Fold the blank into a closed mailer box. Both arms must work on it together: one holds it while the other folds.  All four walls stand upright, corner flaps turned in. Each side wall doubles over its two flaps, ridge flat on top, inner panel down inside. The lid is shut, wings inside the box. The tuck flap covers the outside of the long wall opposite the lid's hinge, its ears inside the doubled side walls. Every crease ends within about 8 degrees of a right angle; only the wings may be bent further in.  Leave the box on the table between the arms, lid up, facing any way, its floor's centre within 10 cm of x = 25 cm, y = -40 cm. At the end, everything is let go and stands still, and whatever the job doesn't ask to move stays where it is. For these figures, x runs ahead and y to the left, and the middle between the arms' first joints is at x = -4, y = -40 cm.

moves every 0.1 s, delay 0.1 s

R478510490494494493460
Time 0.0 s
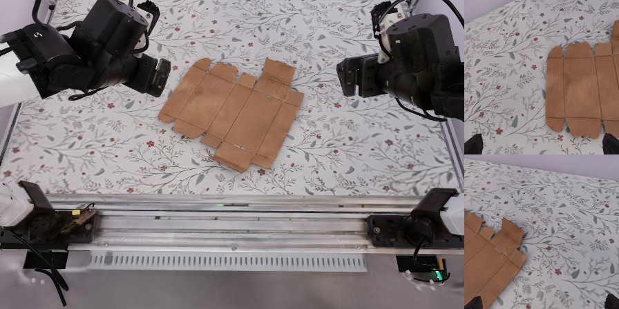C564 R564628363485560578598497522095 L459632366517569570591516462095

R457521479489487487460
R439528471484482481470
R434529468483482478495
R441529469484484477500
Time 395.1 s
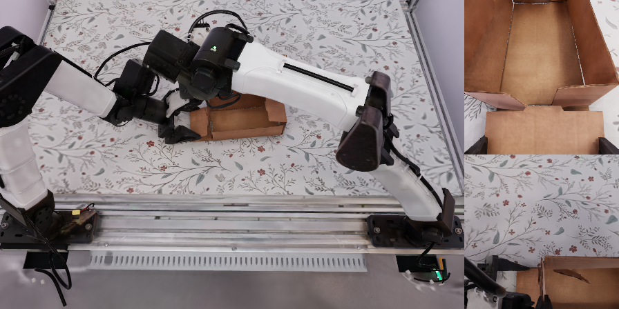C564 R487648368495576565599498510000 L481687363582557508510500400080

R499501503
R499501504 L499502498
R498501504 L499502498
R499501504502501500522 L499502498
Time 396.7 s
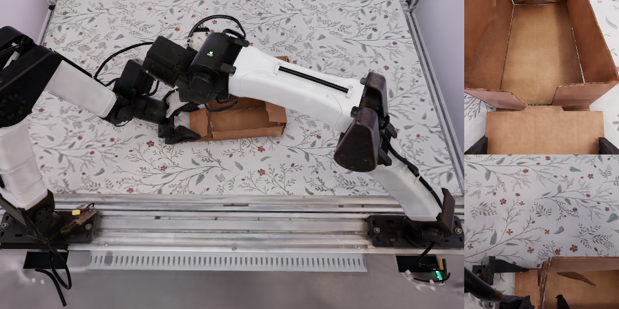C564 R486651368496575566600497509021 L481687363582557508510499400080

R505478477
R506477479
R507478482
R508481484
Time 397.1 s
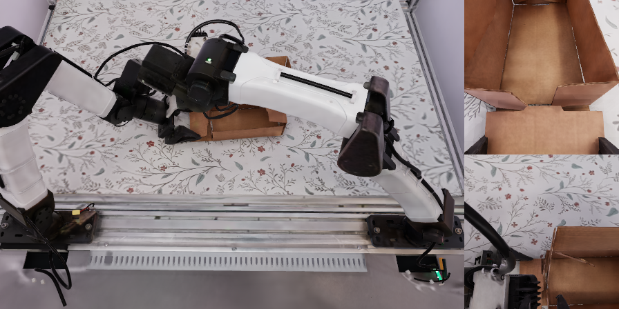C564 R486649363495575566600498509021 L481687363582557508510499400080

R507484488
R507484488
R507483488
R506482487
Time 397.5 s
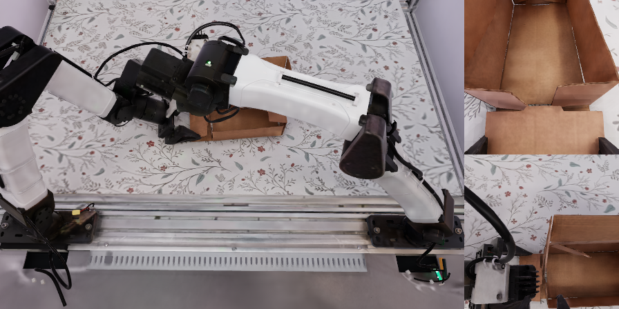C564 R486648360496575566600498509021 L481687363582557508510499400080

R506481486
R506482488
R506483491
R506484494
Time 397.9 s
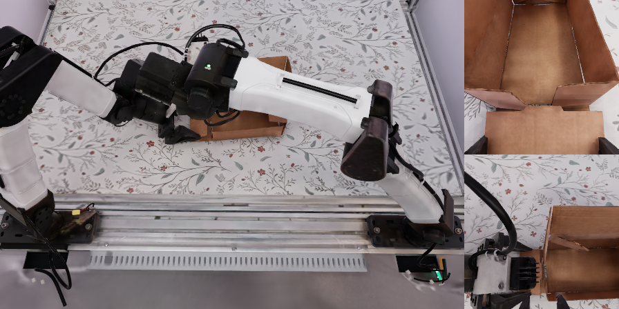C564 R487647358496575566600498509021 L481687363582557508510499400080

R506485495
R506485495
R505485495
R504486496
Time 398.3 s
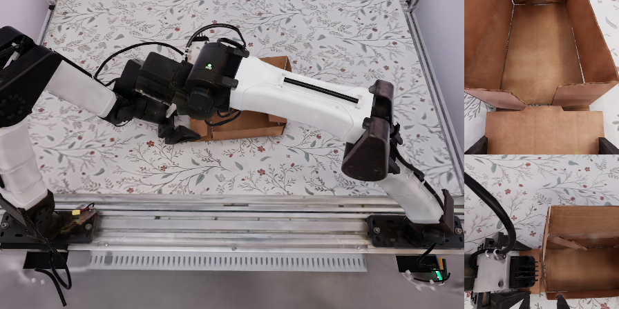C564 R487646358496575566600497509021 L481687363582557508510499400080

R502489497
R500493498
R499497499
R498499500
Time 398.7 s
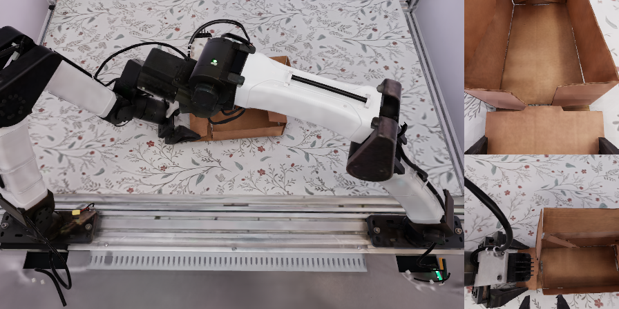C564 R488643357496575566600497509021 L481687363582557508510499400080

hold
hold
hold
R499502501
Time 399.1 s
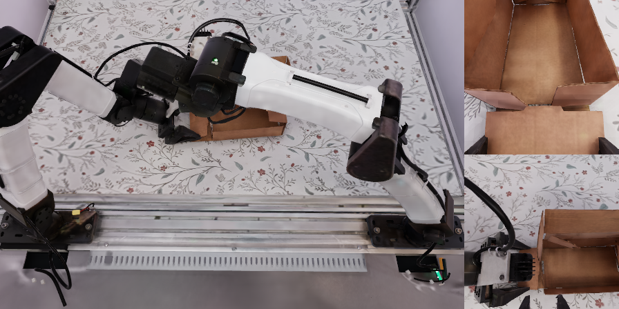C564 R488642356495575566600498509021 L481687363582557508510499400080

R499502500
R499502500
R500503500
R500503501
R509499498501497500521
